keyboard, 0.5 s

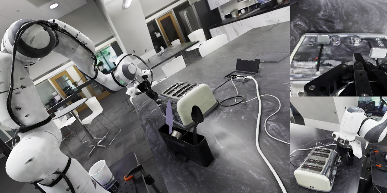R -96 346 865, 18 98 7, -41 1 91, 1. Camera 522, -16 30 94, 88 47 0

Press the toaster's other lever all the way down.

> a10 f37 w33 x1
